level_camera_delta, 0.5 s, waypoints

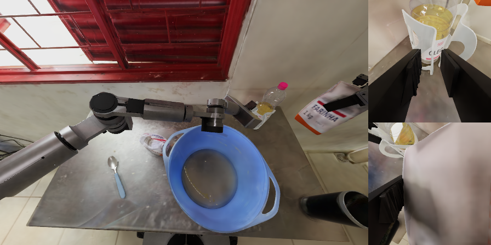R 514 332 288, -17 94 28, 86 0 52, 58. L 292 461 333, 70 64 32, 47 -8 -88, 26. Base. Head 3 57. Camera 579, -2 84 54, 100 2 0

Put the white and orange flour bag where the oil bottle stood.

R500500500500500500460 L480478490500500501499 B500500500
